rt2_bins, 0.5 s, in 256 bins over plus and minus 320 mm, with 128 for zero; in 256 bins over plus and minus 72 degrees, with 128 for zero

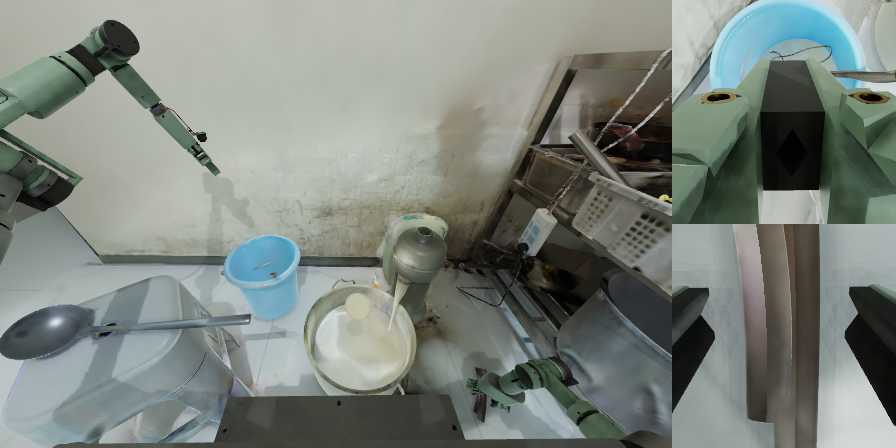R 380 -525 27, 15 -10 -98, -58 -82 0, 53. L 794 400 747, 24 -31 -92, -81 -59 -1, 0. Base. Camera 102 -3 1013, 81 1 -58, -1 -100 -2

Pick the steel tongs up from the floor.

0 128 127 124 128 128 128 208 128 128 128 128 128 128 255 128 128 128
